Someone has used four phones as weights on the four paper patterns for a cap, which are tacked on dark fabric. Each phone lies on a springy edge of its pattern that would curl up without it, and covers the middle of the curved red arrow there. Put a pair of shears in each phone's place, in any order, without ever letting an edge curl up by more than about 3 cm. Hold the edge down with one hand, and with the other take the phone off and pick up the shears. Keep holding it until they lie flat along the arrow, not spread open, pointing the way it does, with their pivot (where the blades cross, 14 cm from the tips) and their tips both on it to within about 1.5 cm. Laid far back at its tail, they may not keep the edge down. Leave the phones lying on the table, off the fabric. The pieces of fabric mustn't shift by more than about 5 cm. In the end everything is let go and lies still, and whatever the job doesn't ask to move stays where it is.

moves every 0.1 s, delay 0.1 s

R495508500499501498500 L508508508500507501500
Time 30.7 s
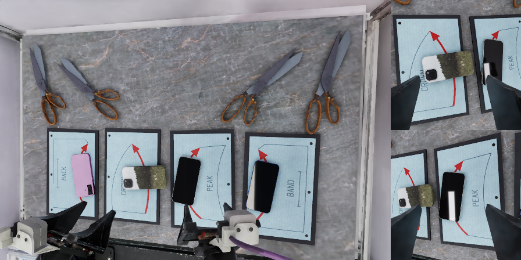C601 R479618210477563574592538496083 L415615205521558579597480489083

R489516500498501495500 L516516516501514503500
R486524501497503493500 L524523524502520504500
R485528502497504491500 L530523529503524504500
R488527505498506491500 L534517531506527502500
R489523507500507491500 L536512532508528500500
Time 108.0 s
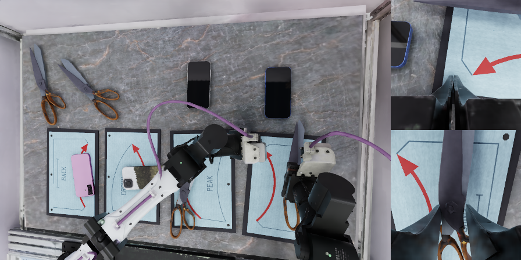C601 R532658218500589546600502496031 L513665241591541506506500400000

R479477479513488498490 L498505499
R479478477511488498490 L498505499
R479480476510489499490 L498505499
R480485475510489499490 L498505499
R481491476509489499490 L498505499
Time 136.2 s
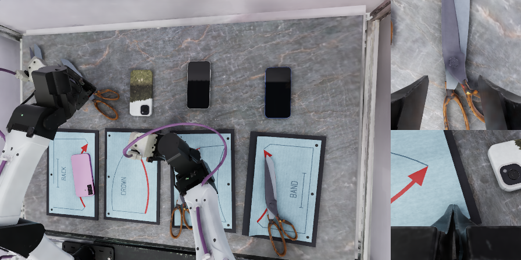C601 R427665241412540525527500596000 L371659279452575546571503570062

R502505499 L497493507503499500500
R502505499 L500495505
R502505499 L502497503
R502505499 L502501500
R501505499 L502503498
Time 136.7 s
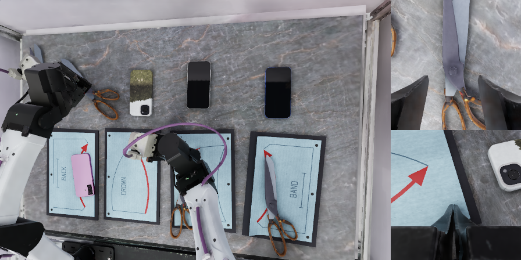C601 R427665241412540525527500596000 L370656282451573548570501571062

R501505498 L502503498
R501505498 L502502498
R502505499 L502502498
R502505499 L502502498
R502505499 L502502498
R502505499 L501502498
R502505499 L501502498
R502505499 L501502499
R502505499 L501502499
R502505499 L501502499
R502505499
R502505499
R502505499
R502505499
R501505498
R501505498
R502505499
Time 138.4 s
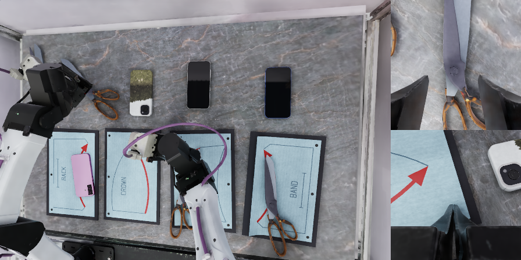C601 R427665241412540525527500596000 L370657281451573547570502571062

R502505499
R502505499 L503507499501501500500
R502505499 L505514498
R502505499 L505515498
R502505499 L504514500
R501505499 L504509504503501500500
R502505499 L503509504
R502505499 L502512502
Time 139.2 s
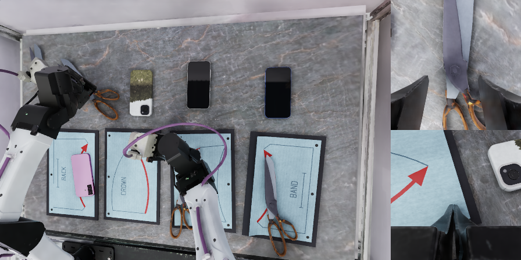C601 R427665241412540525527500596000 L370662281451573547570502571062

R502505499 L502512501
R502505499 L502511501
R502505499 L502512500
R502505499 L502512500
R501505498 L502512500
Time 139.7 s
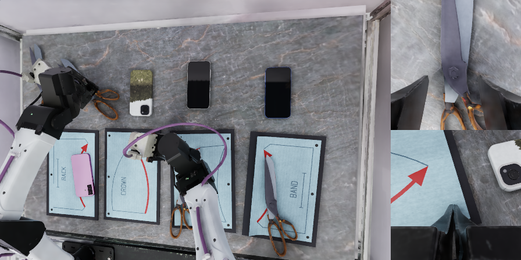C601 R427665241412540525527500596000 L370664281451573547570501571062

R501505498 L502512500
R501505498 L502510500
R502505499 L502508500
R502505499 L502506500
R502505499 L502505500
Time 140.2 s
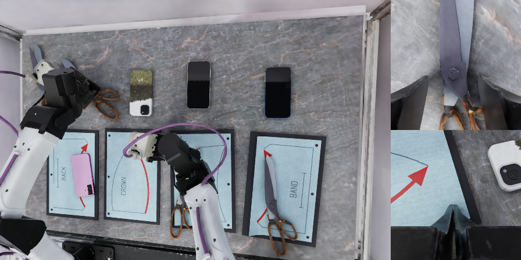C601 R427665241412540525527500596000 L370667281451573547570501571062

R502505499 L502505499
R502505499 L502505499
R502505499 L502505499
R502505499 L501502500
R502505499 L500502498
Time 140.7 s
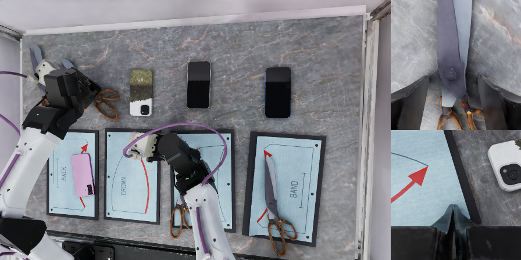C601 R427665241412540525527500596000 L370667281451572548570500571062

R502505499 L500502497
R502505499 L499502497
R502505499 L499502497
R502505499 L499502496
R502505499 L499502496
R502505499 L499502497
R502505499 L499502496498500500460
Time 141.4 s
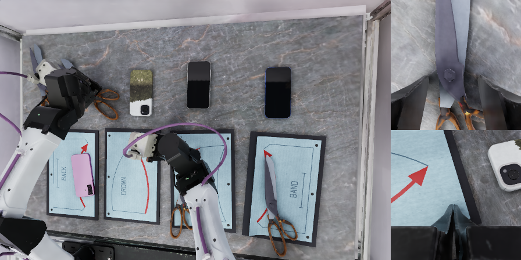C601 R427665241412540525527500596000 L371667282451572549570500571062

R502505499 L499502496498500500460
R501505498 L500502496498500500461
R501505498 L500502496498501499482
R501505499 L500502496498501499482
R502504499 L500502496498501499482
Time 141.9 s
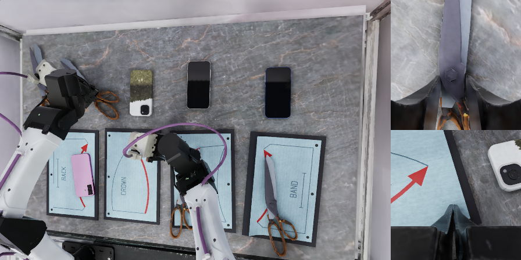C601 R427665241412540525527500596000 L371667282450572549570500571031

R502505499 L500486498501501499490
R502505499 L501470500504500498490
R502505499 L501456502507501498490
R502505499 L501442504509501497490
R502505499 L502428505512501497490
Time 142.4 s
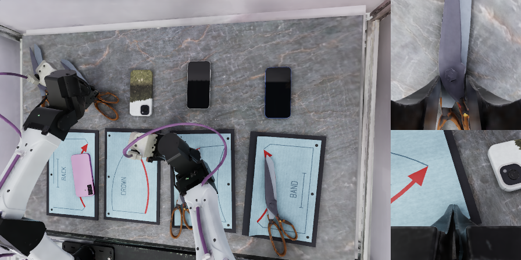C601 R427665241412540525527500596000 L371667281451572548571501571031

R502505499 L501429509514500498490
R502505499 L501430515516500498490
R502505499 L501417519520500498490
R502505499 L501421521521499498490
R501505499 L501423522521499498490
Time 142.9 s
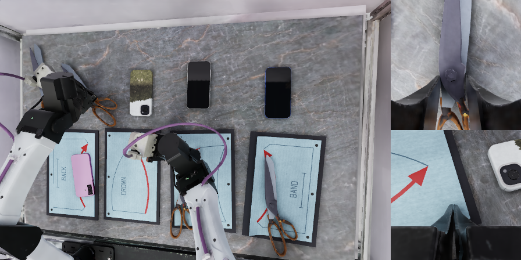C601 R427665241412540525527500596000 L371665276453576545572504569031

R501505498 L501426523521499498490
R501505498 L501431523520499498490
R502505499 L508430511519501498490
R502505499 L514426499519503498490
R502505499 L514429500518503498490
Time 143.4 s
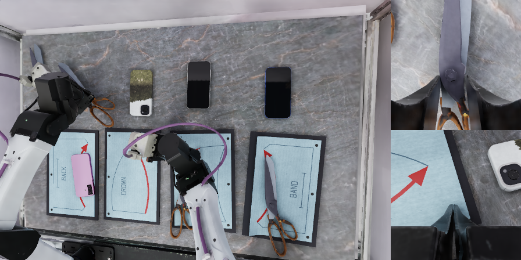C601 R427665241412540525527500596000 L371661275453575547573503569031

R502505499 L519436494517504497490
R502505499 L521449493517505497490
R502505499 L521464481513506498490
R502505499 L524469476511506498490
R502505499 L527466480513507497490
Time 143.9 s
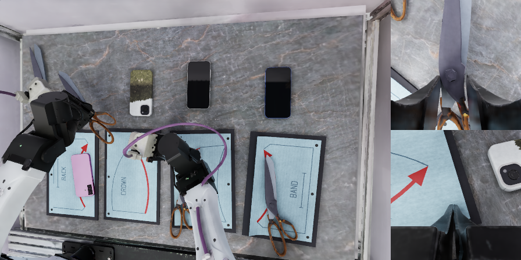C601 R427665241412540525527500596000 L378655263457575550578503563031

R502505499 L528463484516507496490
R502505499 L527463485516506495490
R502505499 L527464485516506496490
R502505499 L527468485515506495490
R501505498 L527472483514505495490
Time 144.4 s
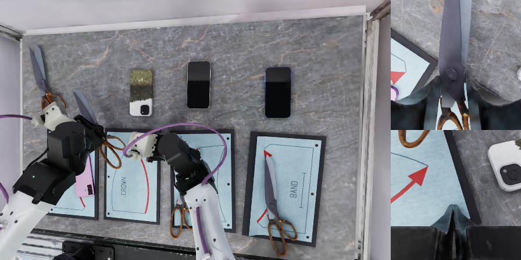C601 R427665241412540525527500596000 L387655248463576554584504553031

R502505499 L527474481513505496490
R502505499 L527474482513504495490
R502505499 L527475482513504495490
R502505499 L526476481513503495490
R502505499 L525477481513502495490
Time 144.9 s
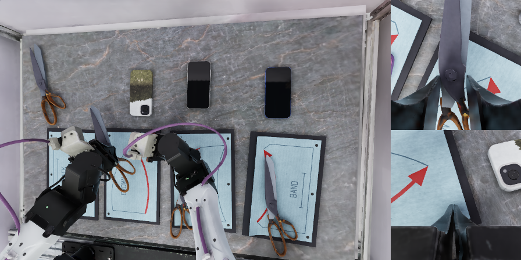C601 R427665241412540525527500596000 L396656234469577556590505543031

R502505499 L525478481513501495490
R501505498 L524479480512501496490
R501505498 L523481479512501497490
R502505499 L522481477511500497490
R502505499 L520481475510500498490
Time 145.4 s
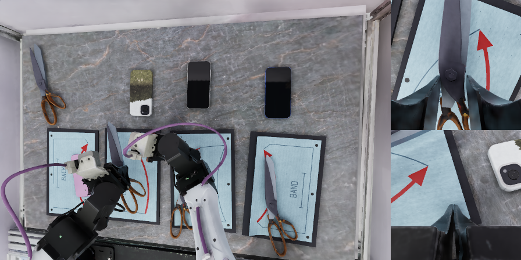C601 R427665241412540525527500596000 L407656218478577560595503531031

R502505499 L520480475509500498490
R502505499 L519480474509500498490
R502505499 L518481473509500498490
R502505499 L518483473508500498490
R502505499 L510484485508497498490
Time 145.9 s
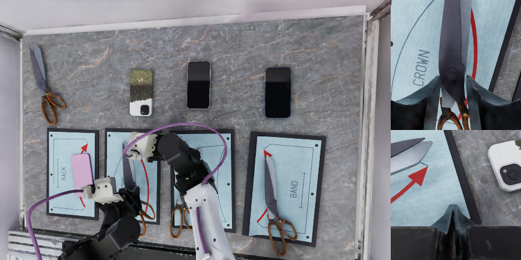C601 R427665241412540525527500596000 L417656203484577562598503520031

R502505499 L508488489508496498490
R502505498 L507490492509496498490
R501505498 L508492491509497499490
R501505498 L507492495508497498490
R502505499 L504495502508496498490
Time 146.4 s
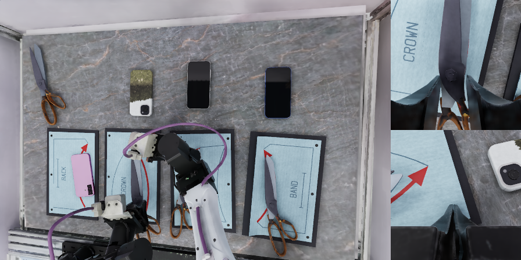C601 R427665241412540525527500596000 L422657193487577562599504516031

R502505499 L500499508508495498490
R502505499 L499502509508495499490
R502505499 L501502511509496499490
R502505499 L504500512509496498490
R502504499 L506500513509497498490
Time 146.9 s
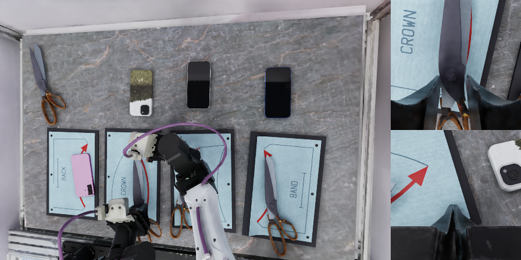C601 R427665241412540525527500596000 L421660190487578562599505515031

R502505499 L506500512509497498490
R502505499 L506500512509497498490
R502505499 L505497512509497498490
R502505499 L505494513509496498490
R502505499 L504491514509496498490
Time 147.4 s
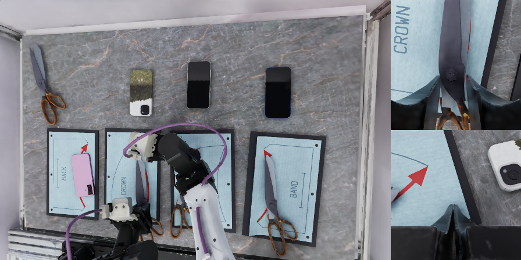C601 R427665241412540525527500596000 L422663190488577562599504515031

R502505499 L504491514509496498490
R501505498 L504491513509496498490
R501505498 L503491513509496498490
R501505498 L503491512508496499490
R502505499 L502493510506497499490
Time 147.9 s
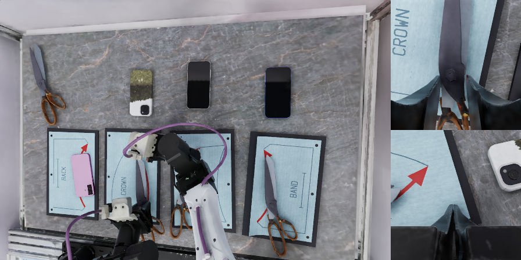C601 R427665241412540525527500596000 L422663191487576564599503516031

R502505499 L502494507504498499490
R502505499 L503494505
R502505499 L503495503
R502505499 L503496502
R502505499 L503496502
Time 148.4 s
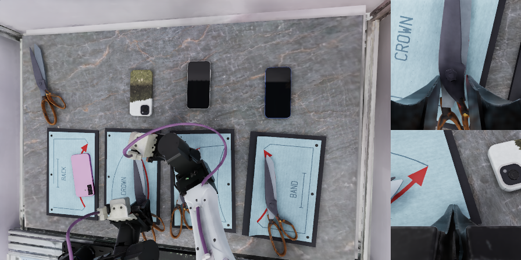C601 R427665241412540525527500596000 L422662193486573567598502518031

R502505499 L503496501
R502505499 L503497501
R502505499 L502498500
R502505499
R502505499
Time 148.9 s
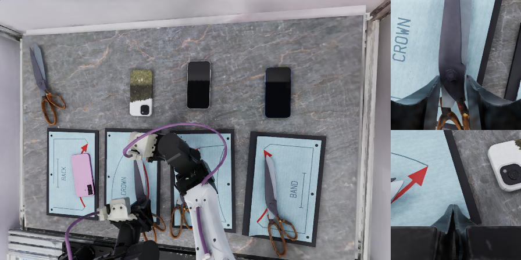C601 R427665241412540525527500596000 L423661193486573567598501518031

R502505499
R502505498 L502502496
R501504498 L504505493500501500490
R501505498 L504505493
R502505499 L502507494
R502505499 L499510497
R502505499 L497513499
R502505499 L497516499
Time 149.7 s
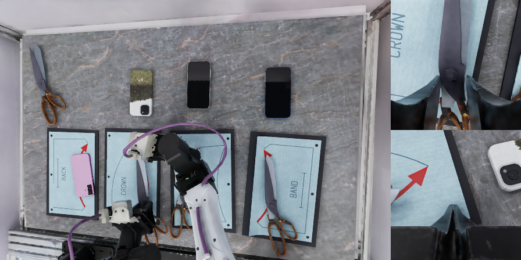C601 R427665241412540525527500596000 L425661192489572568599499517031

R502505499 L496515498
R502505499 L494517497499500503490
R502505499 L492517496499500503490
R502505499 L492517496499500503490
R502505499 L491516496499500504490
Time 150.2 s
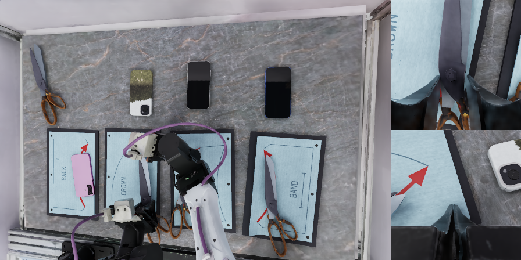C601 R427665241412540525527500596000 L426662193490572568598498517031

R502505498 L491515496498500504490
R501505499 L491514496499500504490
R502505498 L491513496499500504490
R502505499 L491513496499500504490
R502505499 L492512496499500503490
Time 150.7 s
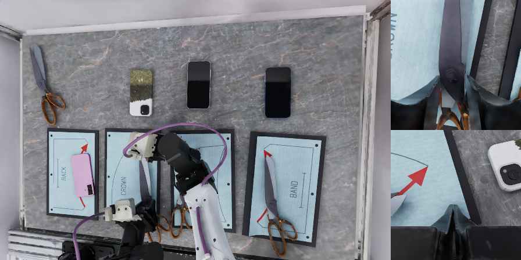C601 R427665241412540525527500596000 L426664192489572568598499517031

R502505499 L493507497
R502505498 L497502498
R502505499 L497502499
R501505499 L497502498
R502505499 L497502499
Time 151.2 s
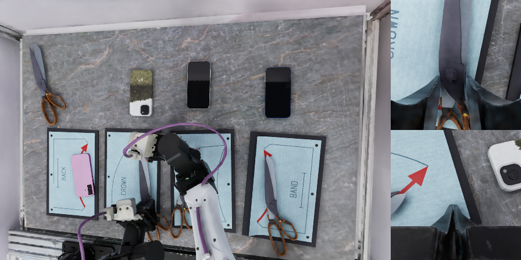C601 R427665241412540525527500596000 L425666192488572569599501517031

R502505498 L498502498
R502505499 L498502498
R502505498 L498502498
R502504498 L498502498
R501504498 L498502498
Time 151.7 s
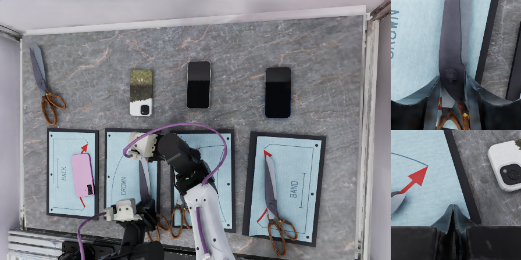C601 R427665241412540525527500596000 L425666192488571569599500517031

R501504498 L499502498
R502505498 L498502498
R502504499 L498502498
R502504499 L499502498
R502504499 L498501498
R502505498 L498502498
R502504498 L499501498
R501504498 L499501498
R502504498 L498499498498499501490
R502505498 L497496498
R502505499 L497498498498498501490
R502504499 L497500499
R502504498 L497500499
R501504498 L497500499
R501504498 L497500499
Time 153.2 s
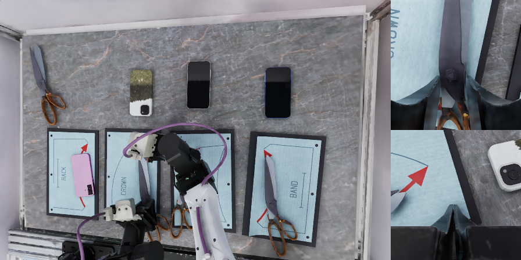C601 R427665241412540525527500596000 L425666192488571569598499518031

R502505498 L497500499
R502504499 L497500499
R502504499 L498500498
R502504498 L498500498
R502505498 L498500498
R502505498
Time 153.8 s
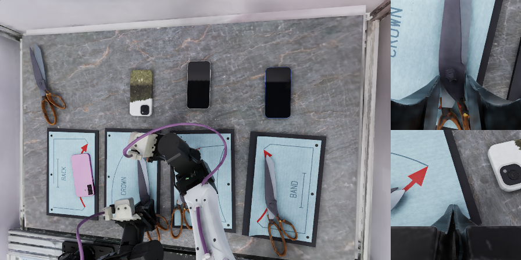C601 R427665241412540525527500596000 L424666192487572568598500519031

R502504498
R502504498
R501504498
R501504498 L502499500
R501504498
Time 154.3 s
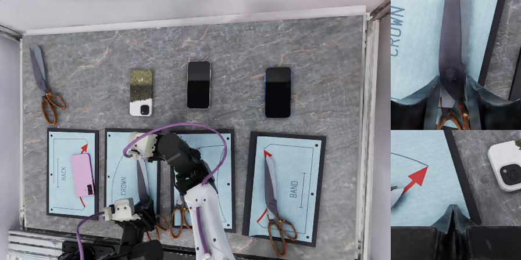C601 R427665241412540525527500596000 L423666191486573567598501519031

R501503499 L502499501
R501503499 L502500501
R501503499 L503500501
R501503499 L502499501
R501503499 L502500501
R501503499 L502499501
R501503499 L503499501
R501503499 L502500501
R501503499 L502500501
R501503499 L502500501
R501503499 L502499501
R501503499 L502499501501499499525
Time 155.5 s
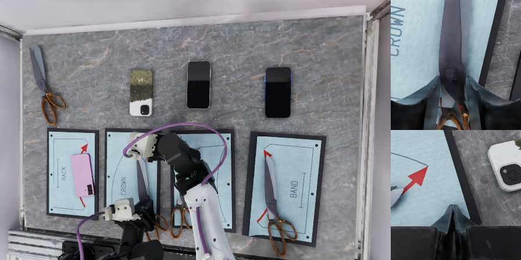C601 R427665241412540525527500596000 L423666191486573567598501519031

R501503499 L502500501501499499525
R501503499 L502500501501499499523
R501503499 L503500501
R501503499 L503500501
R501503499 L503500501
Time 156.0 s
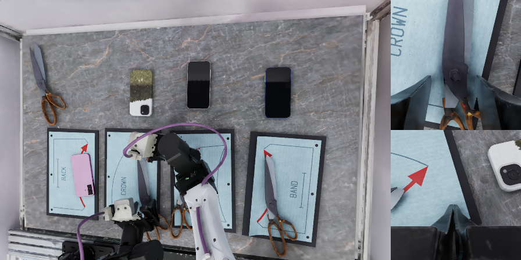C601 R427665241412540525527500596000 L423666191485573567598503519054

R501503499 L503500501
R501503499 L504487501502500497500
R501503499 L505474502502499495500
R500488501502500500500 L500462503501500495500
R499473502505500502500 L494453504500500496500
R498459504507500504500 L479457505
R498444505510500506500 L466467507497501501500
R495432506511500507500 L455482507495502503505
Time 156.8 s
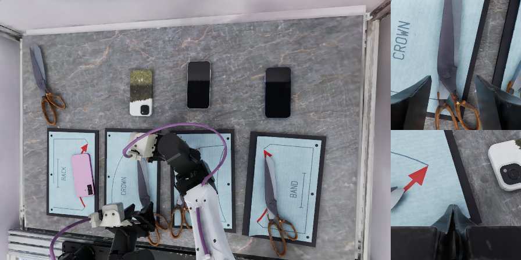C601 R428665240412541525527501596000 L424653194490571569598494520055

R490419508513499509500 L451492506494503504505
R488421511515499510500 L462502500494505505508
R487425513515499511500 L477506495494506505505
R486431515516499511500 L492507493495506504500
R472433515515499511500 L483507497495505503500
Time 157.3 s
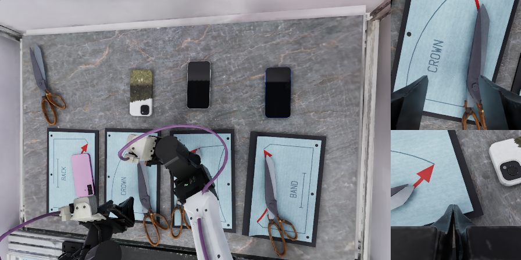C601 R429661238414544525528502596000 L412648198489573567598496521063

R472432515515499511500 L483507498496504502500
R473432516515499512500 L484506498497503502500
R466434515513499512500 L480504501498504501500
R458441515511500511500 L472503505497504500505
R460441517511500511500 L473504504497503500505
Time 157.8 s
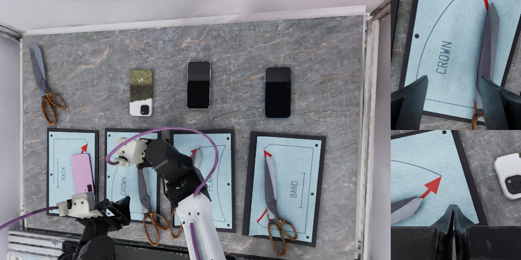C601 R424657238413544524527500596000 L407649199488575565598499520064

R453449514510500511500 L470502505497504500500
R452459510507500510500 L472503505497506500505
R447462512506501510500 L465506507496506500505
R443461513506501511500 L460505509496506500509
R441458512506501512500 L464504509497508500505
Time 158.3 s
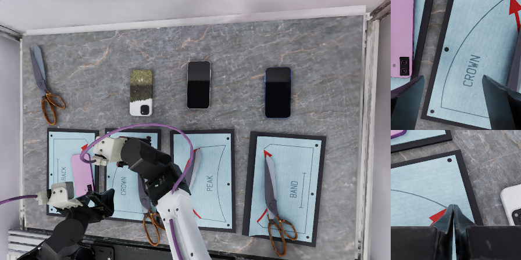C601 R409657238413544523526499597000 L392649203486577562597499524073

R441456512506501512500 L466505509497510500508
R442455513506501513500 L467505509497510499505
R442455512506501513500 L467505510497510499500
R443455511505501513500 L468505511498510499500
R457454511505501512500 L481505507499510499500
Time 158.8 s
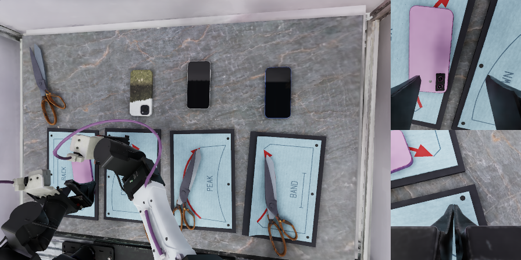C601 R391660238413543522525501597000 L376650207485580558597500524082

R460453510505501512500 L485507507499510499500
R464452510505501512500 L488508507499510499500
R462449511506501513500 L485508508500508499500
R468450511506501513500 L487507507500506499500
R475455508506501512500 L496508506502507499500
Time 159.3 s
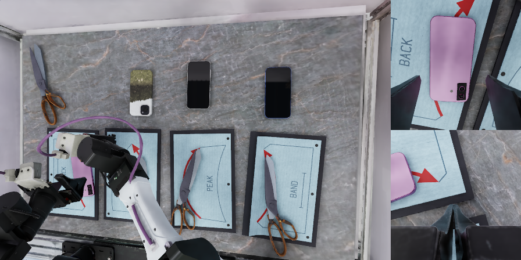C601 R380662239413544521525503597000 L366652209487582555598502521082

R478456507506501512500 L501511504502507498500
R480456508507501513500 L502512503502506498500
R480454510507501514500 L501514501501504498500
R480452510508500514500 L501514501501503499500
R479454510508500514500 L501513501502503499500
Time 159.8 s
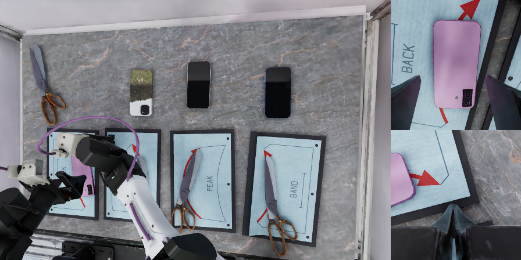C601 R378665238413545521526504597000 L365655210489583555598502518082

R479457509508500514500 L501513501502503499500
R480458508507500513500 L501511501502503499500
R482459507507500513500 L501508501502503499500
R483458507506500512500 L501505500502503499500
R484459507506500512500 L502504500502503498500
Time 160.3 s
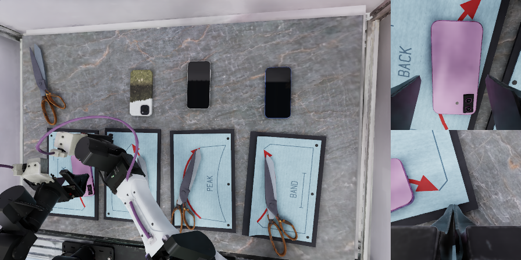C601 R376665239413543522526503597000 L365658211489582555599502517082

R485459507506500512500 L502504499501503498500
R485458506506500512500 L502504498501502498500
R486459506506500511500 L502503498
R487461506506500510500
R489465507506500509500 L501498501
